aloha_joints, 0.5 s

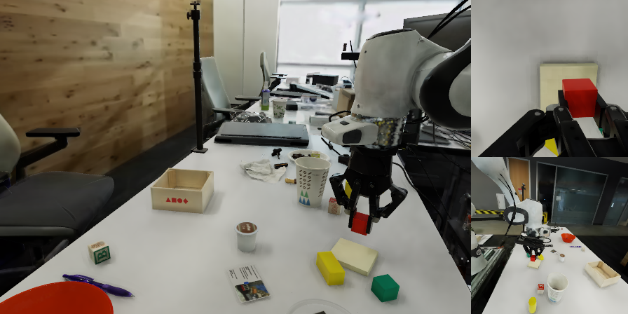R joints 9 -5 -10 -163 -2 158 -68, 362 -4 73, -1 -1 -100, -94 34 0, 29. Camera 448 577 400, 26 -90 -34, -96 -28 1
[0.153, -0.092, -0.169, -2.841, -0.035, 2.753, -1.181, 0.33]

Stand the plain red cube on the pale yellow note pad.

[0.145, -0.087, -0.162, -2.836, -0.031, 2.755, -1.189, 0.00]
